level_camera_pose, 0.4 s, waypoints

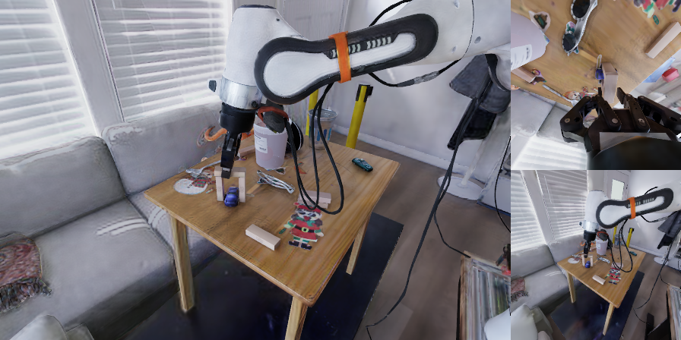R -65 343 552, -20 98 0, -7 -1 -100, 40. Camera 433, 0 53 85, 100 -1 0
R484586388480598500493499400040

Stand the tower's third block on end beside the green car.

R491577387474596501491499400046
